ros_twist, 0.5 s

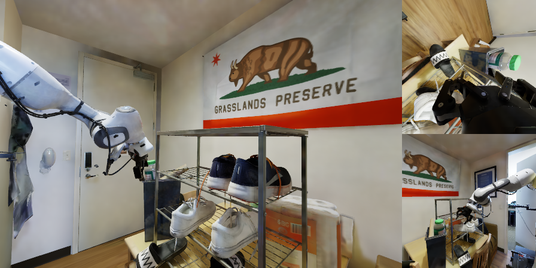R 571 268 419, 38 43 -82, 47 67 57, 88. Camera 264 -516 594, 65 76 3, 76 -65 2

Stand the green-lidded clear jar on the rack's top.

twist: {linear: {x: 0.019, y: 0.101, z: 0.050}, angular: {x: -0.43, y: -0.33, z: 0.28}}
gripper: {position: 0.088}
